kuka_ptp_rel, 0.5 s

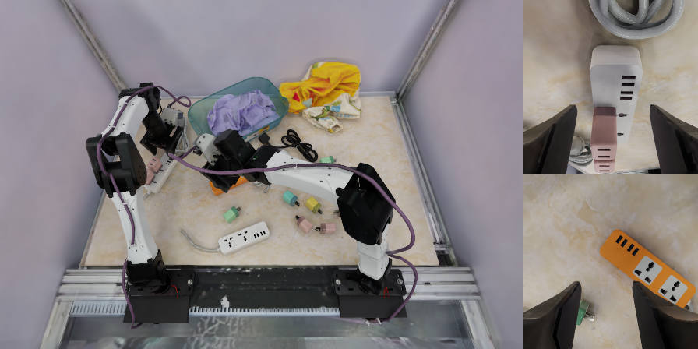R joints 55 112 89 -21 -7 -7, 286 130 139, 31 67 -68, 91 -42 -1, 51. L joints 6 133 118 -72 1 25, 430 357 66, 5 -2 -100, -34 -94 0, 68. Camera -112 -22 857, 49 3 -87, 0 -100 -3

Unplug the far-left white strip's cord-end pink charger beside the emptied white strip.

R: GRIP(51.1)
L: PTP_REL {A1 -0.58, A2 3.43, A3 -4.47, A4 4.61, A5 -1.37, A6 0.91}
L: GRIP(60.6)
